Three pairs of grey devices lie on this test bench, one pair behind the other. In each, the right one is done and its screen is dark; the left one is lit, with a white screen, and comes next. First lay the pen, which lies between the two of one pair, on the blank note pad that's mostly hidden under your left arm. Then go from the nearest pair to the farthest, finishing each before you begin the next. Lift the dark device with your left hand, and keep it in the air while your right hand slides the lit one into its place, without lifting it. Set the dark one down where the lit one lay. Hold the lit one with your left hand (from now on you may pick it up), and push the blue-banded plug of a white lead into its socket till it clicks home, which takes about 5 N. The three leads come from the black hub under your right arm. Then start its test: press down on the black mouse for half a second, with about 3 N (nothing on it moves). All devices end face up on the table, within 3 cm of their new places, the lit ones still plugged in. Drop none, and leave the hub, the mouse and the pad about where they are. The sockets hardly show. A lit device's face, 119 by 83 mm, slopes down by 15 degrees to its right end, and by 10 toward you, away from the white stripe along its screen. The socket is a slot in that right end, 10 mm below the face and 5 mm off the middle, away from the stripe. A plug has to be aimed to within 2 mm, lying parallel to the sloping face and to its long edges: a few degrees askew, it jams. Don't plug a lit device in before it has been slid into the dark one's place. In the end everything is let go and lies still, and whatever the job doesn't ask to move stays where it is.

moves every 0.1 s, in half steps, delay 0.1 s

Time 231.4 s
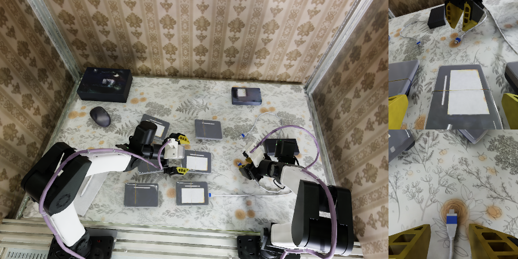C558 R551715341448571547568501573036 L498701343590542508498522403092

L525484504507504492500
L528484505507504492500
L525482509507502492500
L519480513507502492500
L511480512508500493500
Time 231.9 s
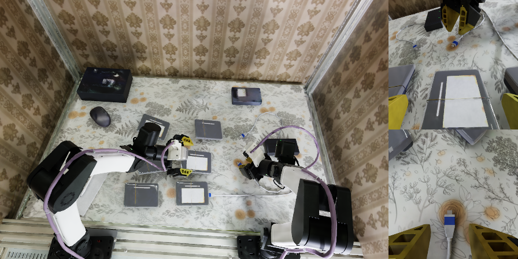C558 R551715342448570548568500573036 L501702342591541506496521402092

L510480513508500493500
L509480511508500493500
L509480511508500493500
L508484509506500494500
L503490505
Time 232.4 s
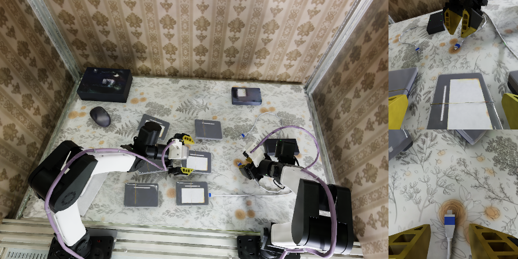C558 R551715342448570548568501573036 L503700344592539507497524403092

L501496502
hold
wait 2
L499510498498500501500
L496516497497498502500
L496516497
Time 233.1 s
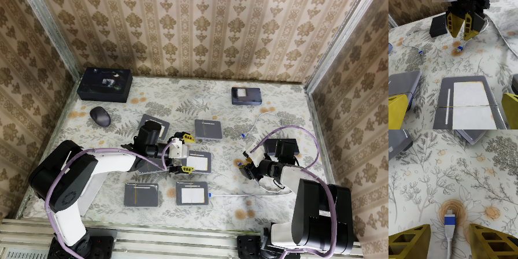C558 R551715342448570548568501573036 L503700344592538507497525403092

L495518496495498503500
L493520495496498505500
L493526495494498506500
L491524496496496505500
L490526494496496505500
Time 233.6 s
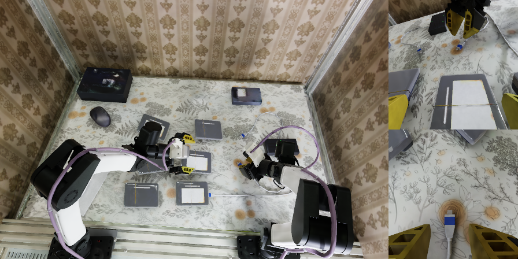C558 R551715342448570548568501573036 L503702344592539507498523403092

L490524494496496505500
L489524492496496505500
L489524492494498506500
L489522492496498505500
L491520492496498505500
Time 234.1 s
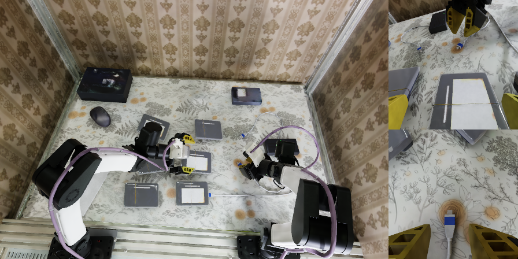C558 R551715342448570548568501573036 L503702345592539508498523403092

L491520492496498505500
L492518493496498505500
L493512495
L496506497
L497504499
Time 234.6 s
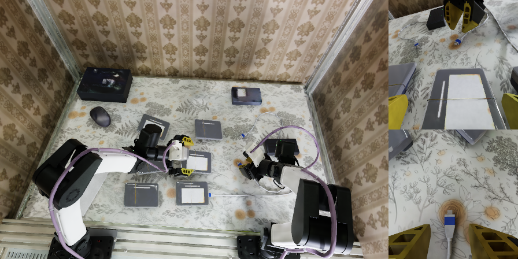C558 R551715342448570548568501573036 L502704344591541508499522402092

hold
hold
R497508502 L499506498
R491516505 L498512497497500502500
R491522508 L498524497494500506500
R491518517 L495532496492500507500
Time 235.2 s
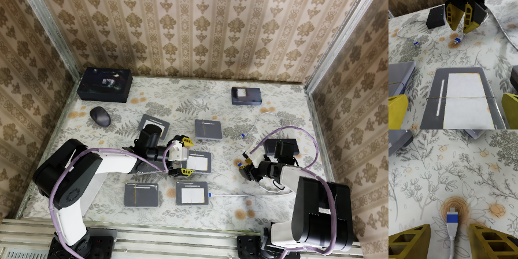C558 R551718340447572546568504573036 L502705343591541508499521402092

R494508522508500498500 L496528497494500506500
R494504522510500497500 L496526497493500504500
R496502521510500497500 L497522495495500503500
R495504519508500498500 L497522495495500503500
R495504519508500498500 L498518497495500503500
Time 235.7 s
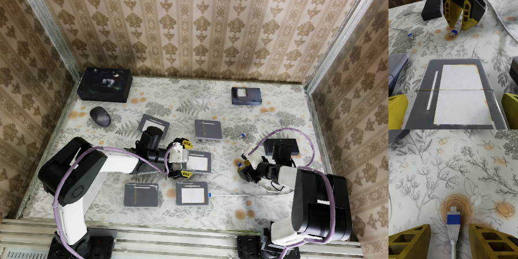C558 R550721341447571546568504573036 L501710343590544506498517401092

R495504516508500498500 L501516502
R495504516508500498500 L502514503
R495502516508500498500 L503510505
R494502515506500499500 L502504503
R495502512 L504502503
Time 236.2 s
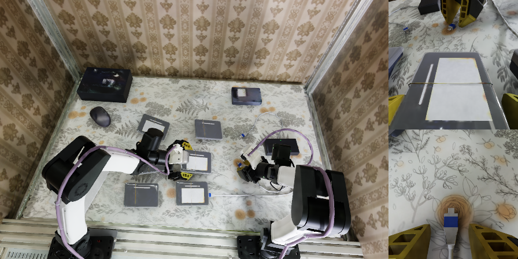C558 R550722342447571547568503573036 L501713343589545506498516401092

R496502509
R495502507
R495502507 L502498503
R495502507 L502498503
R496502505 L504498503
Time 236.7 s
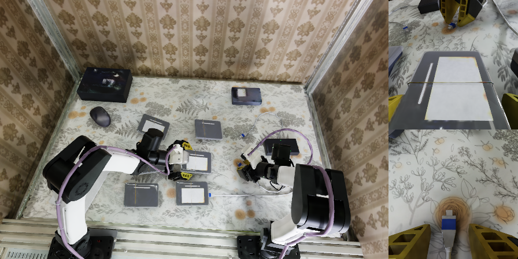C558 R550722343446570547568502574036 L501713343589545506498516401092

R497502504 L503498501
L503496501
L503494501
L503494501
R503502501 L503494501
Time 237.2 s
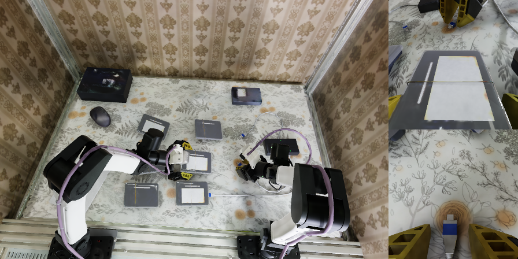C558 R549722343446569548567502574036 L501714343589545506499516401092

R503502501 L502496499
R503502501
R504502500
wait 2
R503502501499502498464 L499498503497500499460
R502502499499502498464 L500498504497502499460
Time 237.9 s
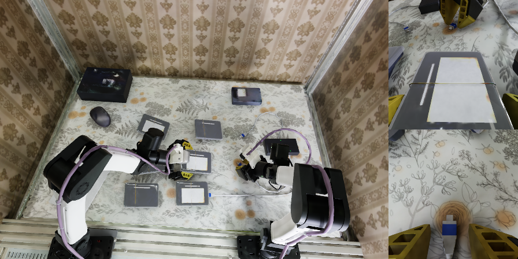C558 R550722344447570548568501574015 L501713344589545506499516401083

R501502497499500498486 L500498500497502499460
R500502496498500501489 L502498499499504498460
R497492495498498501489 L502498499499504498460
R497482495500496500489
R487476493502486503490
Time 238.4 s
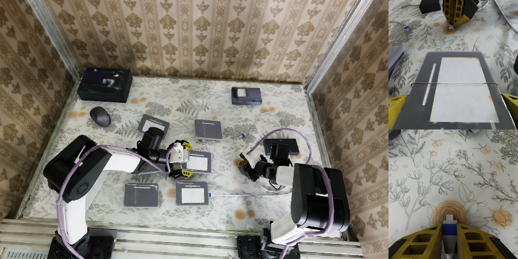C558 R550722344448570549568500573012 L501713344589545505499515401083

R481470495507478505490
R468470495512464509490
R456470495517454514490
R445470496520446519490
R441472497523442521490
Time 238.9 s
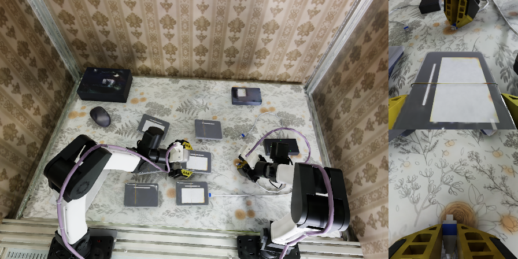C558 R548722342443570543559499581012 L501713344589545505498514401083

R438470496524440523490
R438472491524440526490
R439472489524440526490
R439472486522440527490
R440474483519444526490
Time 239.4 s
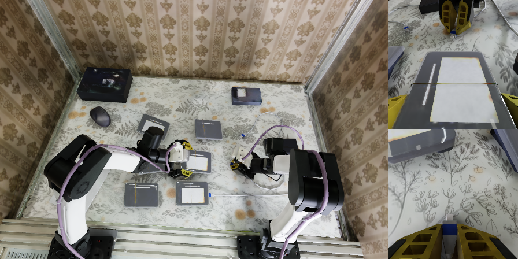C558 R539722344426561529529490595012 L501713344589545505498514401083

R441476480516446525490
R456476479510460522490
R460478479506472519490
R465482478501480518490
R463482484499484519490
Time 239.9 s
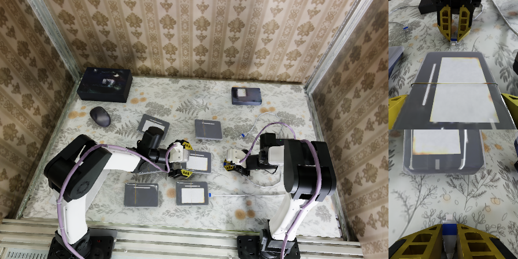C558 R533722343419556517508482598012 L501713344589545504498514401083

R470482487498486517490
R472484491497490515490
R473484492498494513490
R471486493496494514490
R475486496498496513490
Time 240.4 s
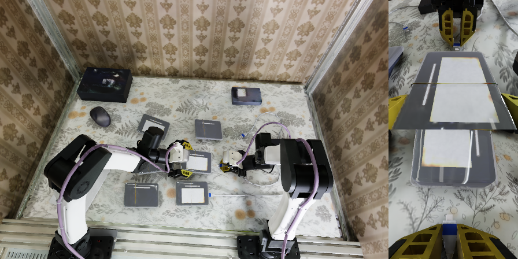C558 R529722342417554512503482598012 L501713344589545504498514401083

R480486497498498513490
R485486497498500513490
R488486495496500514490
R490486494498498513490
R490486494497498511490
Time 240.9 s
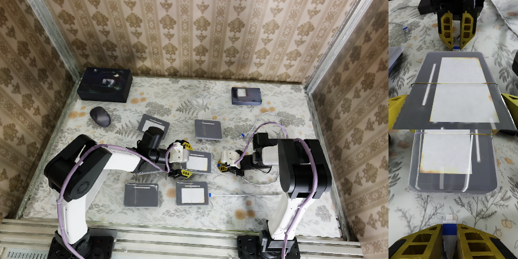C558 R528722342417554513503482598012 L501713344589545504497514401083

R490486494497498511490
R490486494497498511490
R493486495497498511490
R494488497499498510490
R496492497498498505490
R497496499
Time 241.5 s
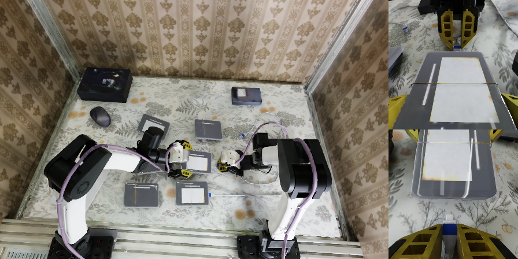C558 R526720342414550511503483598012 L501713344589545504497514401083

hold
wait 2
R500498500
R497498499497502502490
R496498500
R494496501
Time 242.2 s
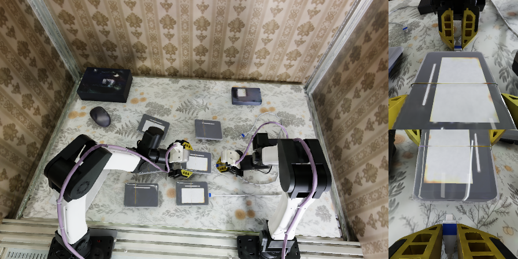C558 R526720341414549511503484599012 L501713344589545504497514401083

R492496502
R493496504501500502490
R496496505
R497496506
R498496505
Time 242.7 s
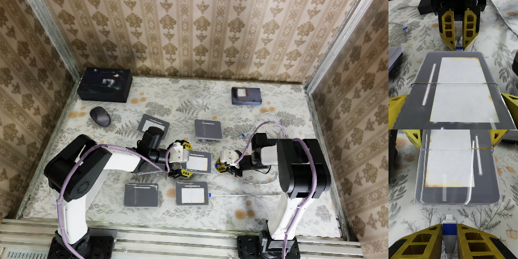C558 R525720341413549510503486599012 L501713344589545504497514401083

R498496505
R498496505
R498496505
R500498504
R500498504
hold
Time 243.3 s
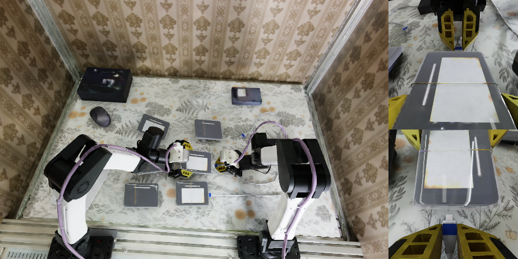C558 R525720341413548510504486599012 L501713344589545504497514401083

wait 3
R500498500
R498498501
hold
R497496502501500502490
R497496502
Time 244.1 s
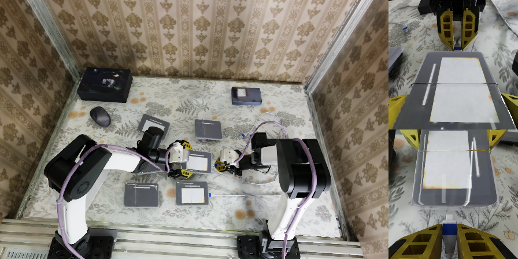C558 R525719341413548510504485599012 L501713344589545504497514401083

R496498500
R496498500
R495498498
R495498498
R495498498500498500490
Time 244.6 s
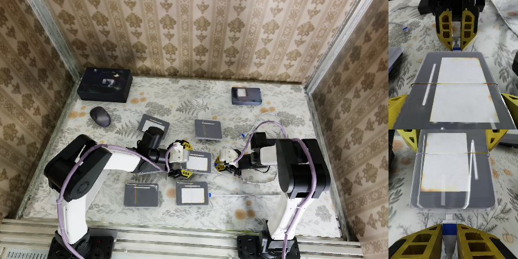C558 R524719342413548511504485599012 L501713344589545504497514401083

R494498497
R492496498501498502490
R492498498
R492498498
R492496498
R493496499
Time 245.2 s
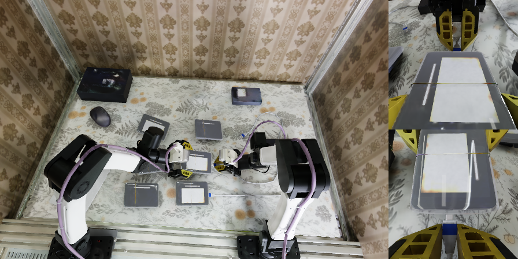C558 R523719342413547510503486599012 L501713344589545504497514401083

hold
hold
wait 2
R496496500 L502500499
R490492499503502498490 L505498497
R478478494506496506490 L513494490503504498490
